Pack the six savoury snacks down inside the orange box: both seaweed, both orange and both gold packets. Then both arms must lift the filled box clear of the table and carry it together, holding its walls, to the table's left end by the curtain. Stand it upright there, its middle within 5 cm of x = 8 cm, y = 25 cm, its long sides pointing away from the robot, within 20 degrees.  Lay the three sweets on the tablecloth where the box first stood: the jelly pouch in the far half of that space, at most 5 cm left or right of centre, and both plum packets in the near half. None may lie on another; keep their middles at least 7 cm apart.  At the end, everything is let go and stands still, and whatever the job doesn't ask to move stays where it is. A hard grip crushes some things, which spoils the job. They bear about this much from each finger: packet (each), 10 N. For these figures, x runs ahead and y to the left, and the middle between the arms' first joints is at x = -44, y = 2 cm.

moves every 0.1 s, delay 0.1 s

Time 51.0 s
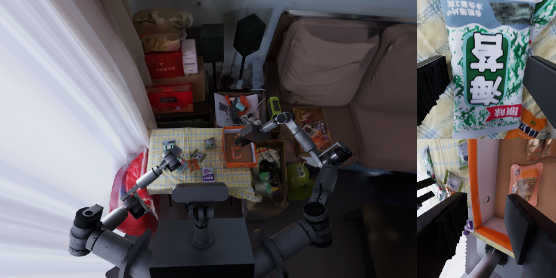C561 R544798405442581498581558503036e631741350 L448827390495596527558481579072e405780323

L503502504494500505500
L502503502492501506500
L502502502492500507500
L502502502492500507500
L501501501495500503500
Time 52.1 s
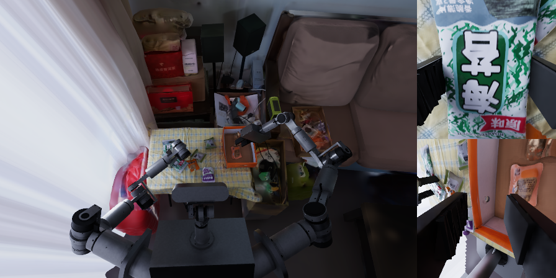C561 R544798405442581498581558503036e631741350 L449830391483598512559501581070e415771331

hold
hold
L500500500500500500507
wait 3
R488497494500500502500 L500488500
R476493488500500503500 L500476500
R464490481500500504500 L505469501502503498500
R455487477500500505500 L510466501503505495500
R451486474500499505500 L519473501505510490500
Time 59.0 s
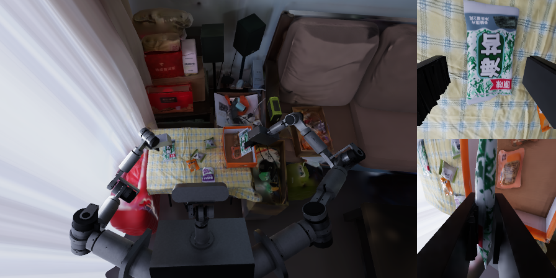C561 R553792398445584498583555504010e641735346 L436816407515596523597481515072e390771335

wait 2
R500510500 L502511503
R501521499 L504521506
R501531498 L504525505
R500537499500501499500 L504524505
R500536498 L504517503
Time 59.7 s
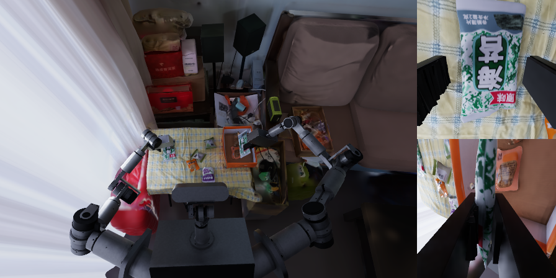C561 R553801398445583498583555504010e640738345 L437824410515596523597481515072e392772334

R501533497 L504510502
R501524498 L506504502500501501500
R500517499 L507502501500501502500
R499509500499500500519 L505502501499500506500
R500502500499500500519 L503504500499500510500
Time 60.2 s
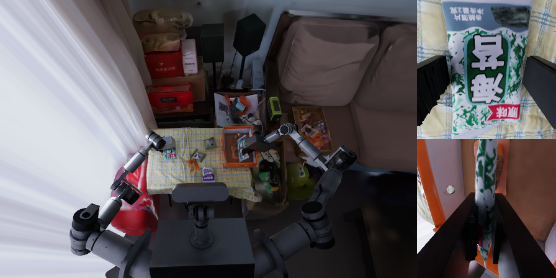C561 R553814398445584499584555503016e639744344 L439828411512597522598485514072e395772334

R500500500500500500506 L503504500499500511500
L503504500499500512500
L502502500499500507500
hold
hold
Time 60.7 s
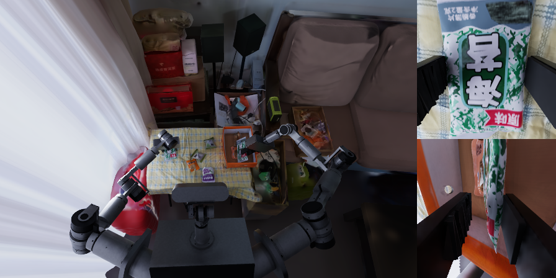C561 R553815398445584498584555503028e639744344 L441830411496598521599501514073e404767338

hold
hold
R506490500 L500500500500500500494
R512481500 L500500500500500500494
R513471501 L500500500500500500495
R512465501 L500500500500500500495
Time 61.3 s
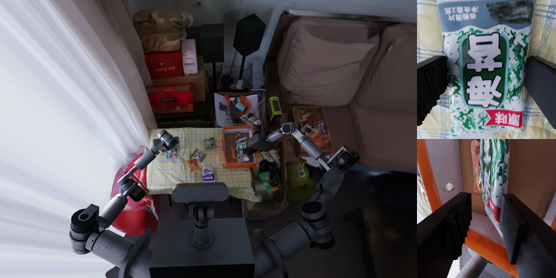C561 R557810397446584498584554503028e641741344 L441830411496598521599501514072e404767338

R507467501 L500500500500500500495
R502473501 L500500500500500500505
R500486501
R500496502
hold
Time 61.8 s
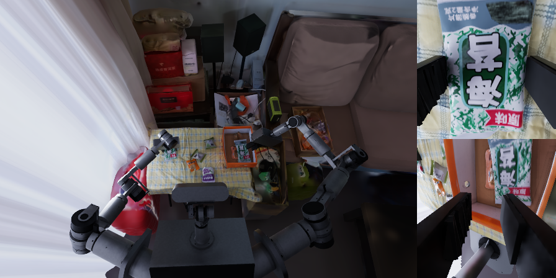C561 R559797398446584498584555503028e644735344 L441830411496598521599501514072e404767338

hold
R487497496500500502506 L500489500
R474494492500500503506 L500478500
R460492487500500504500 L504471499501500498500
R450490485500500505500 L507468499501500497500
R447489484500499506500 L519472492501501490500
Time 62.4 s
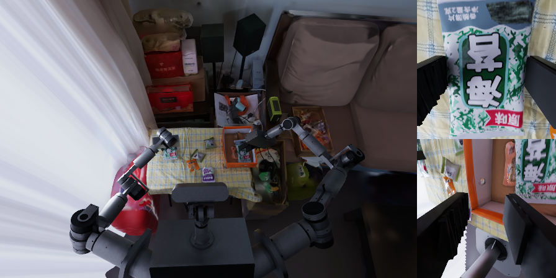C561 R547795394442581498581558502034e641737345 L442821410497598520599500513072e403766339

R446488484500499506500 L532476486501502484500
R446488484500500506500 L538482482501502482500
R445488484501500506500 L541484481502502480500
R447489484500499505500 L541486480501502480500e505522479
R449489484500499505500 L540486479501502480500e509521477
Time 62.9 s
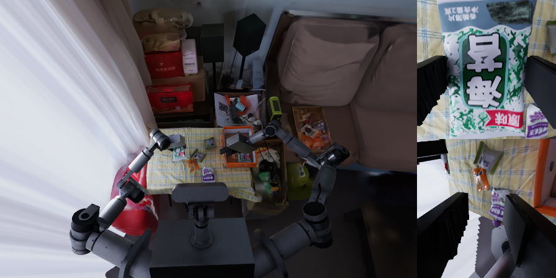C561 R519789385433575498575567502034e629743350 L460809403528593523595470510071e402771334

R459490487500500505500 L542485479501502479500
R469493490500500504500 L541486479501502480500
R484497495 L541486479501502480500
R495499498 L540486479501503481500
L531489483500502485500
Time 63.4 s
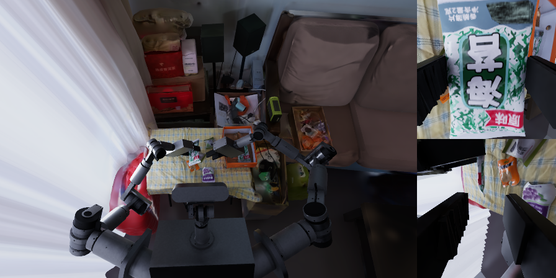C561 R502785379429570498570571502034e620747353 L483801393561575525577436504071e406781323

L524492487500501488500
L512496494500501494500
L503500498
hold
hold
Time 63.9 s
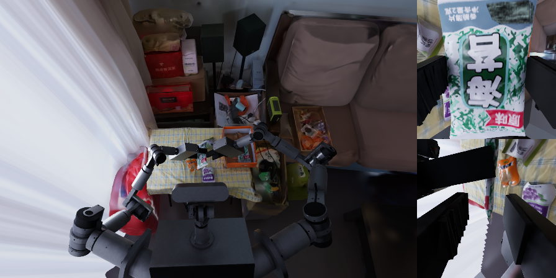C561 R502785379429570498570571502034e619748353 L492798389572566523567426502071e408784317

hold
R494508501
R487516501500499499500
R482520500
R480521499
R483517499
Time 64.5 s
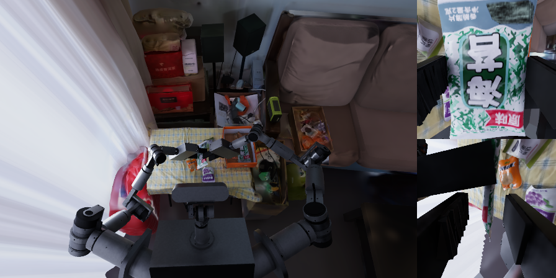C561 R497791380429571498571571503034e615750353 L492798389572566523567426502071e408784317

R487513499
R493506499500500500474
R498502499500500500474
R500500500500500500492
hold
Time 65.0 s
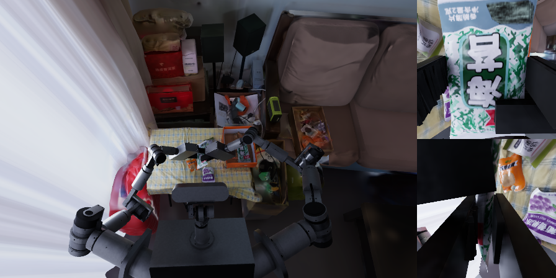C561 R493796379430571498571570503010e610753352 L492798389572566524567426502071e408784317

hold
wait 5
L500500500500500500514
hold
hold
hold
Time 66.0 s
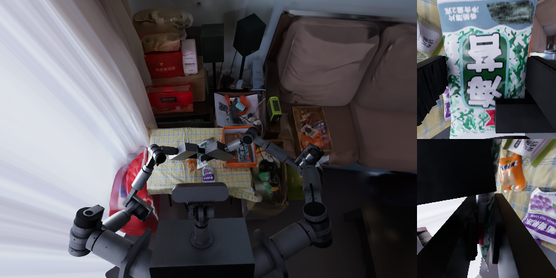C561 R493796379430571498571570502009e610753352 L492798389572566524567426502072e407784318

hold
L491492500
L483484500
R508495500 L470485497504502506500
R519491500 L461489492507505512500
R530491504500501498500 L456494491509506517500
R535491506500500497500 L456498489510507519500
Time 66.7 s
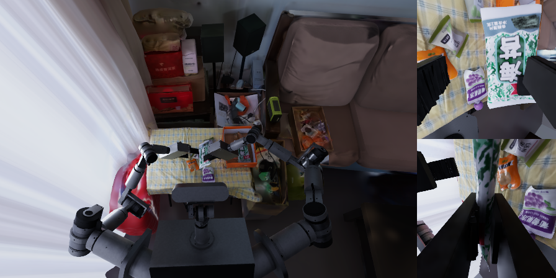C561 R498794379430571497571570502008e615751352 L477793386564573524576435495073e401783321

R541497513501500495500 L456499488510508520500
R544502517501500493500 L455499488510508520500e488496506
R546504518500500493500 L456499489510508519500e489498503
R546503519500500493500 L457499488510508519500
R544503518500501493500 L456499488510508519500
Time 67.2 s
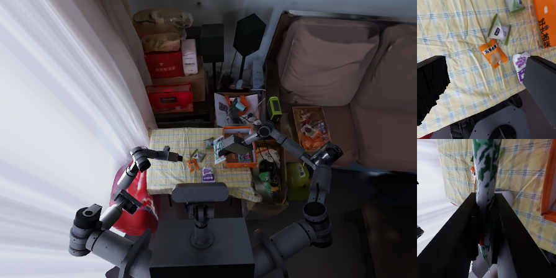C561 R519794386438578497578562504008e626745351 L454792378538588530592470474072e393781324

R542502517500501493500 L457500488509507519500
R533502513500500495500 L466500491507506515500e491501498
R523501510500500496500 L475499494506505511500e496503496
R512501505 L489500496503502505500
R503500502 L497501499
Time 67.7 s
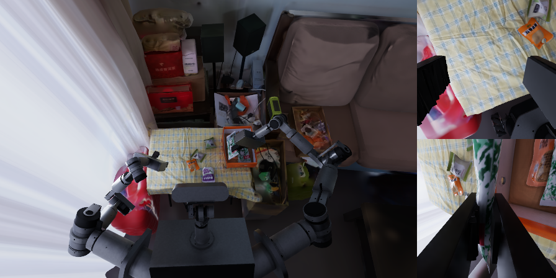C561 R536795394445584497584555503008e631740351 L436792373517591539592499462072e387780324

hold
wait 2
R501511500
R500521500
R501532500
R501538500
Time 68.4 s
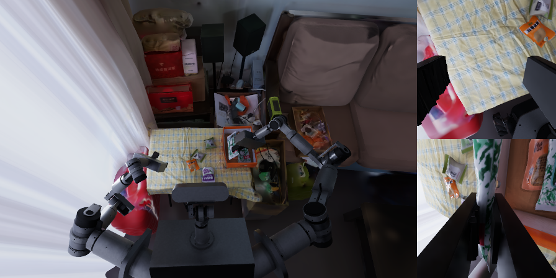C561 R536800395445584498584555504008e631742350 L436792373516591539592500461072e386780324

R501537498
R500533498
R500524499
R500517499
R500509500500500501521
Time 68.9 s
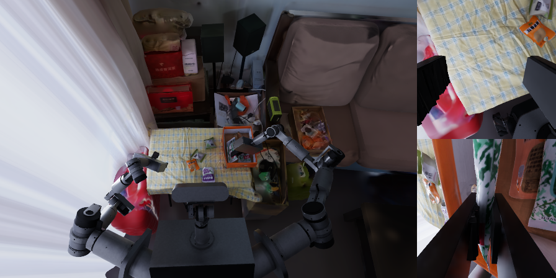C561 R536816395445584498584555503008e629748348 L436792373516591539592500461072e386780324

R500503499500500501521
R500500499500500500506
R500500500
hold
hold
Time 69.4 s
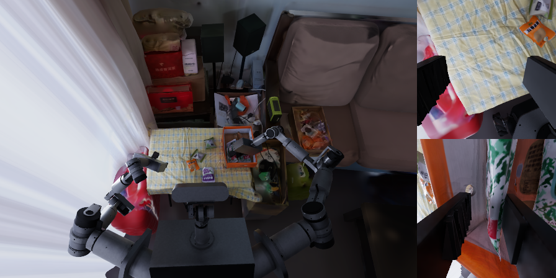C561 R537818395445584498583555503029e630749347 L435792373516591539592500461072e386780324

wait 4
R507489500
R514478500
R513466501
R509457501
R483469499504498495500
R458485496507496490500
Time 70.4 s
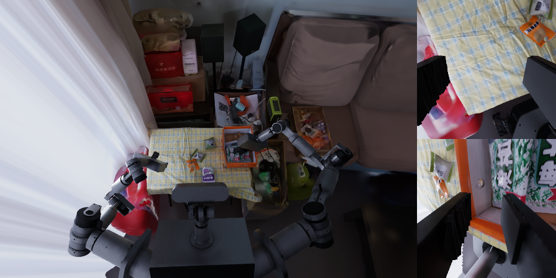C561 R540804395447585498585553504029e632743349 L435792373516591539592500461072e386780324

R444494492508493489500
R443500493509493488500
R442503491509494488540
R442505490509494488540
R444509487508493488517
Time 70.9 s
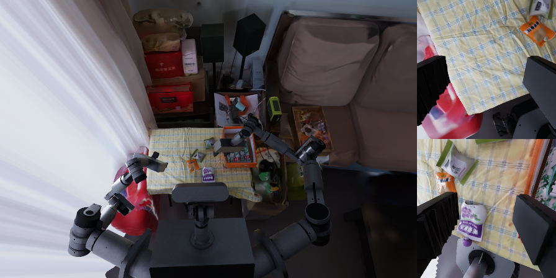C561 R513803390466594508593532519062e604743357 L435792373516591539592500461072e386780324

R444511485508494489500
R445513485508494489500
R446514484508494488500
R453516486507495489500
R460517488506495491500
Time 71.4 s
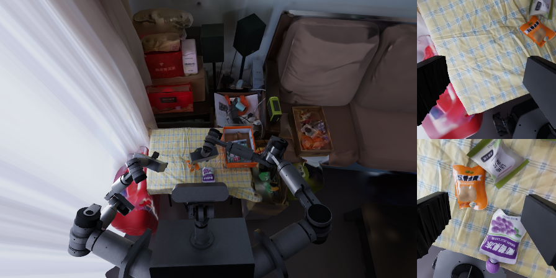C561 R486811382486597520595507532070e569741354 L435792373516591539592500461072e386780324

R479517496503497496500
R492516500
R500510503
R500503500
hold
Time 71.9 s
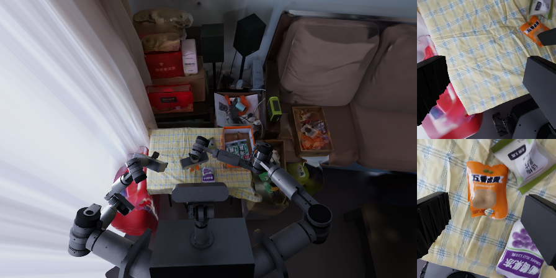C561 R479818381491597524594501535070e555742348 L435792373516591539592500461072e386780324

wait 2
R500511502
R500521504
R501525504
R501525503
R501519502
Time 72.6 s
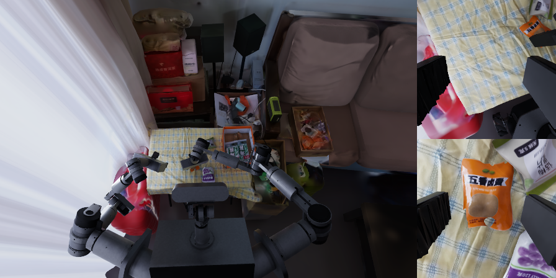C561 R478826383490596524594501535070e554744346 L435792373516591539592500461072e386780324

R500512502
R499505501
hold
hold
hold
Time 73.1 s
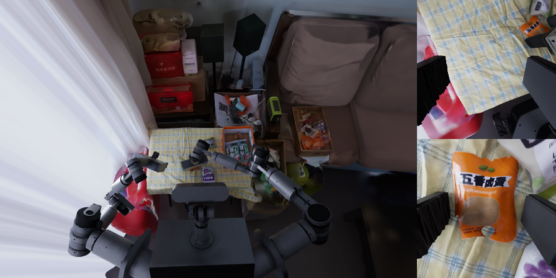C561 R478830383490597524594501535070e553745344 L435792373516591539592500461072e386780324

R500500500500500499486
R500500500500500499486
R500501499500500500494
R500501500500500500495
R500500500
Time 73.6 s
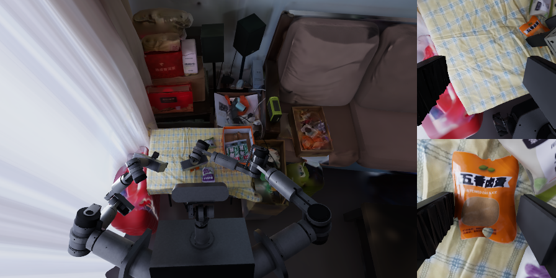C561 R478830383491597524594500535061e552745344 L435792373516591539592500461072e386780324

hold
R500500500500500500506
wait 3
R500487500
R500475500
R501462502
R503455502
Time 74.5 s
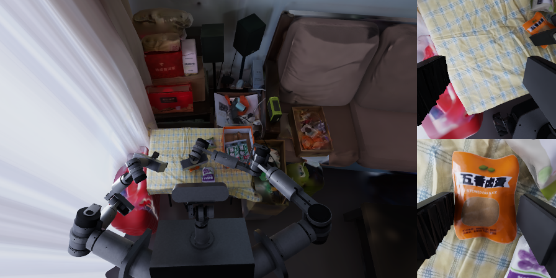C561 R479823383491597524594500535060e554743346 L435792373516591539592500461072e386780324

R514456506501502500500
R526460508501504500500
R539475511500506500500
R547487513500507501500
R553495514500507500500
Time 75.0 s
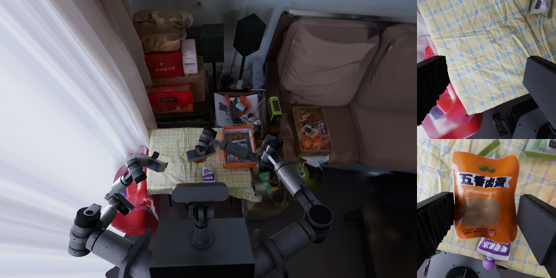C561 R491804386492597524596500529060e566737354 L435792373516591539592500461072e386780324

R553498514500507500500
R553499514501507500500
R554499513501507500500
R554499512500507500500
R554499513500507500500
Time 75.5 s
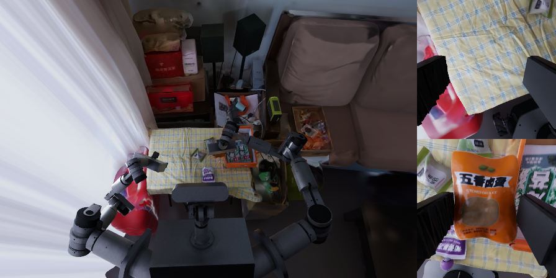C561 R518803394495596526599500517060e591737360 L435792373516591539592500461072e386780324

R551498513500507500500
R550498512500507499500
R540499509500506499500
R529500507500504500500
R514500503
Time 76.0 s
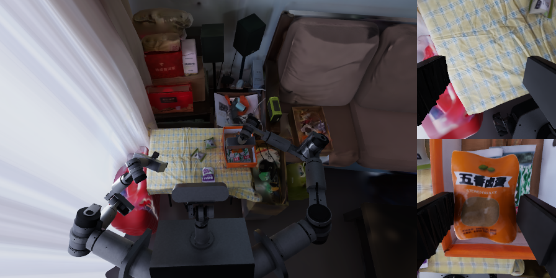C561 R542803400499597526600499505060e610735359 L435792373516591539592500461072e386780324

R505500501
hold
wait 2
R508510499505500500500
R516519497510500500500
R519529495510500500500
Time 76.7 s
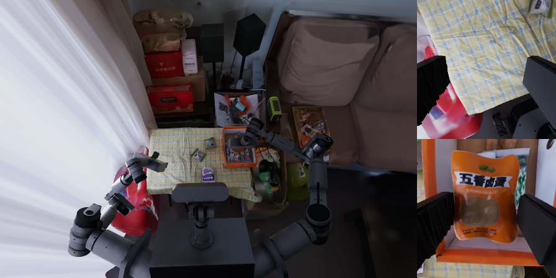C561 R546805401498595531600501504060e615736358 L435792373516591539592500461072e386780324

R517534495509500500500
R511529496504500499500
R504523498
R500512500500500500514
R500504499500500500509
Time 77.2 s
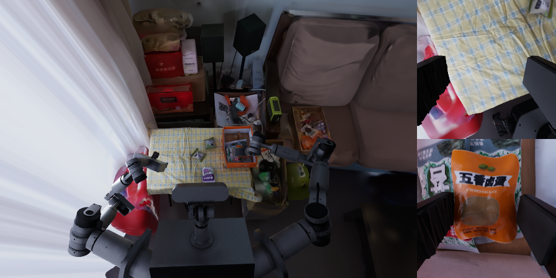C561 R551818400498591541600500504064e622741354 L435792373516591539592500461072e386780324

hold
hold
hold
hold
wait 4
R500488500 L513500499501505499464
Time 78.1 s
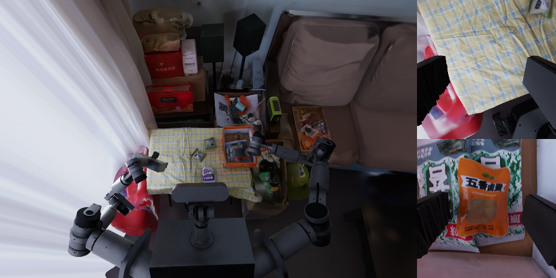C561 R551819400498591541600500504070e622741354 L435792373516591539592500461072e387780324

R500476500 L527500498502510497464
R505464500502500501466 L540501497502515496487
R510457498504500500466 L549502497503519495500
R528470496510500500489 L552502496503520495500e521506493
R542485493514500501500 L553502495503520495500e524506493
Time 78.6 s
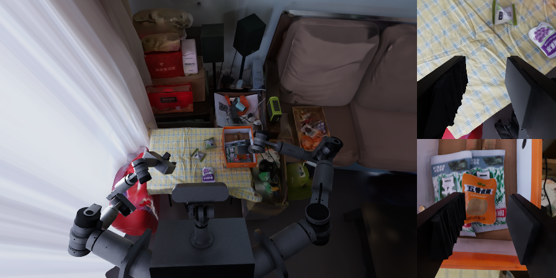C561 R555804399498589545600501504040e627735354 L454792373532587537579497439036e390780324

R542501491512500499500 L556502495503520494500
R532508493509500499500 L554502496503520494500
R517513495504500500500e512492492 L553502497503520495500
R506514498e501496500 L553503497504520495500e522497501
R500507501 L553505500503518495500e524496501
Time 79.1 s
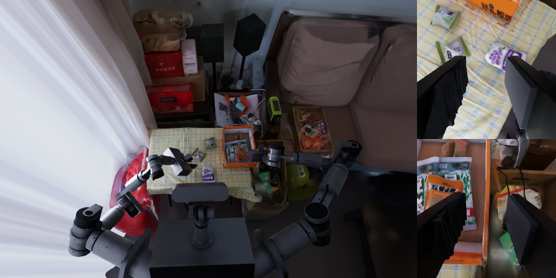C561 R570806396497581558600500504038e642729346 L483794372553581526550495414036e400780324

R500502500 L554508502502517495500
L552510507503516496500
L550512510503515496500
Re498493503 L550513511502515496500
Re497491504 L550514511502514496500
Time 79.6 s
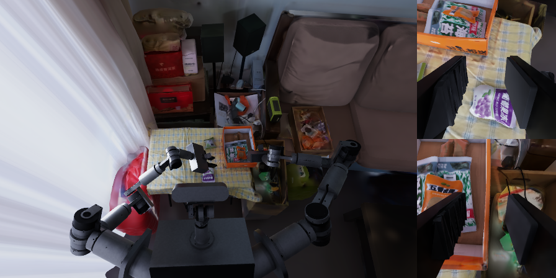C561 R570807396497581559600501504038e641729347 L511799376566574512520498402036e412775328

L543514510502511497500
L537513507501508498500
L525512503500504499500
L515510500
L507505500
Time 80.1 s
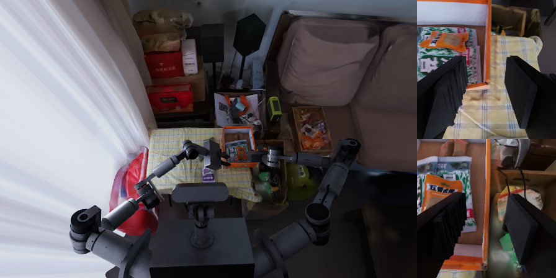C561 R570807396497581559600500504038e641727347 L529806381570571503505499400036e424766332

Re498494503 L502501500
Re498495503
hold
hold
hold
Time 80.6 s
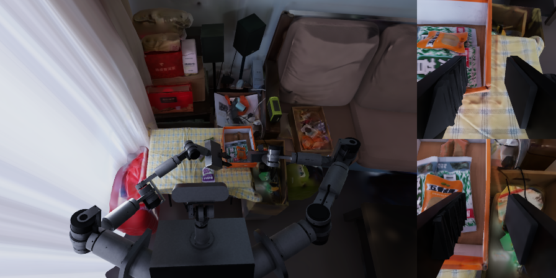C561 R570807396497581559600501504038e641726348 L530807381570571503505499400036e426766331

hold
hold
hold
hold
R505494499 L496494497
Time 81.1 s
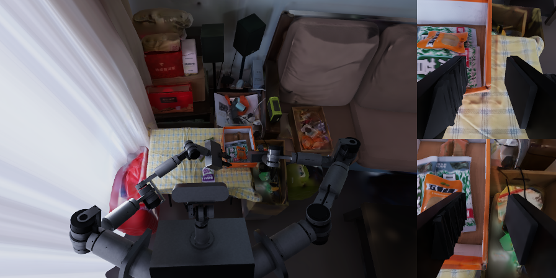C561 R570807396497581559600500504038e641726347 L530807381570571503505499400036e425766331

R511488499 L491487494
R512494500 L495491494
R510502499 L501497495
R505507499 L504503497
R502509500e496496504 L506506499e498496504
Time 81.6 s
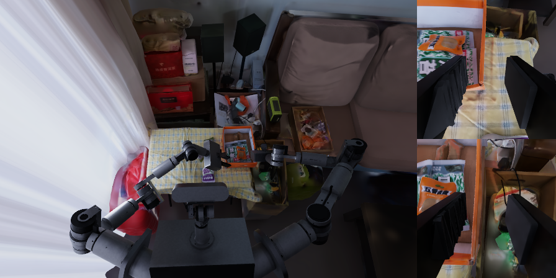C561 R574805396497581559600501504038e644723345 L529803378570571503505500400036e424767331

R501506500e496495504 L504504500e497496505
hold
hold
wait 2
R495493502500500499500 L497500507
R491487504 L494500514501500500500
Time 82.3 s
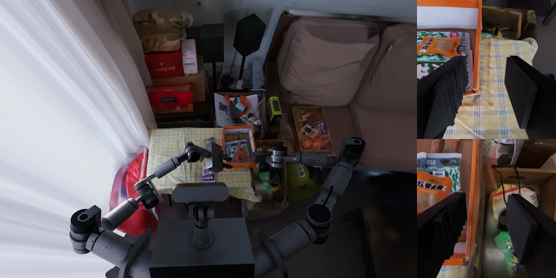C561 R575807396498581558600500504038e644722346 L531805377570571502504499400036e424766332

R489493505 L501504510
R491501505 L508508502
R495507502 L506506500
R499509500e494497504 L502501500
R501506499e496495503 Le496497505
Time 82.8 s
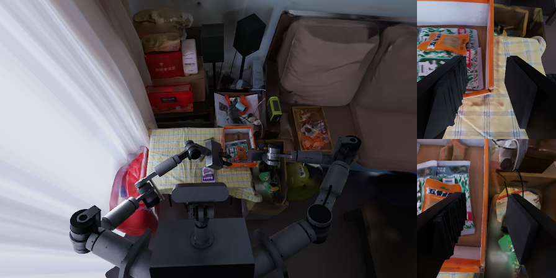C561 R571806398498581559600500504038e640723348 L531807381570571503505500400036e425764333

Le496497505
hold
hold
hold
hold
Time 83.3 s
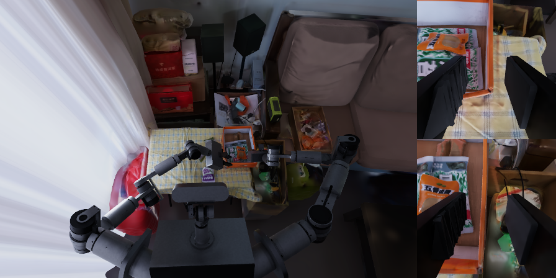C561 R571807397498581559600499504038e640722349 L531808381570571503504500400036e425763334

R504507499 L508505499
R508515498 L515510498
R511519497 L519512497
R512520497 L520512498
R508517497 L521513497
R504514498 L521512497
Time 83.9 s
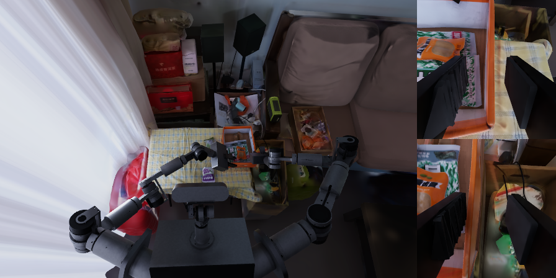C561 R574814397497581559600500505038e641723348 L539813381570571504505500400036e432760332

R502507499500500500494e497496503 L516510498
R501502499500500500494e497493503 L512508499
R500499501500500500487 L506504500499500500494e510487500
R500500501500500500487 L502500500499500500494e503493502
R500500500500500500487 L500499502500500500487
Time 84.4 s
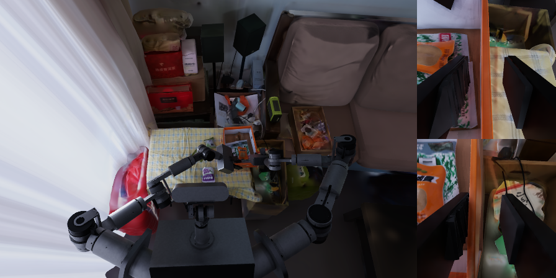C561 R575817397497581559600500504026e640723348 L546817380570571502504499400032e441753330

R500500500500500500487 L500500501500500500487
R500500500500500500490 L500500501500500500487
R500500500500500500492 L500499500500500500489
R500500500500500500494 L499500500500500500492
R500500500500500500495 L500500500500500500494
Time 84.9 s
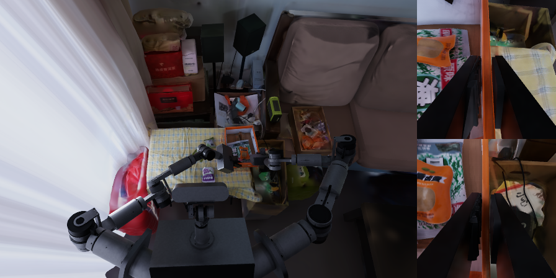C561 R575817397497581559600501504007e640723348 L546817380570571502504500400009e442752331

R500500500500500500495 L500500500500500500495
R500500500500500500495 L500500500500499500495
R500500500500500500504 L500500500500499500495
L500501500499499500495
L500500500499499500504
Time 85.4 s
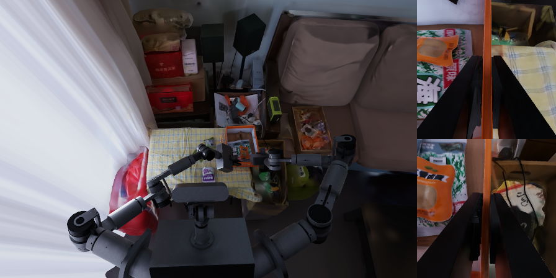C561 R575817397497581559600501504006e640723348 L545817382570571504503502400007e441752331

hold
hold
hold
hold
R500491500 L500491500
R500482500 L500481500
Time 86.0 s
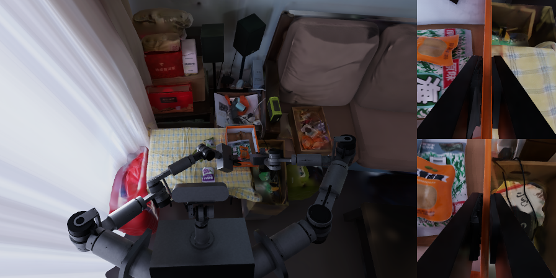C561 R575816397497581559600501504007e641722348 L545816381570572504504501400007e440752331

R500471501 L500471500
R499464501 L500465501
R487466502 L488467500
R475471501500499500500 L476471499
R463484499500498500500e471494520 L464484498502500500500
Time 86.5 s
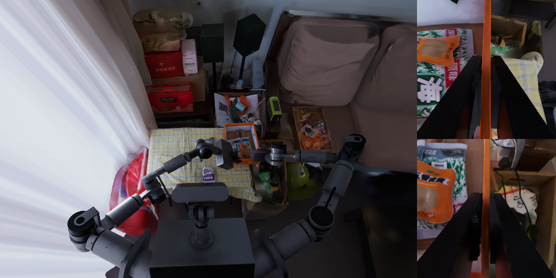C561 R572802396497581558600500505007e640717349 L542802380570572503506499400006e433755335

R454494499501497500500e461499525 L456495498e452524509
R451498499 L453501497502499500500e452524504
R452499499500498500500 L454501497
R451500498500497501500 L454501497502499500500
R451500498 L453501497
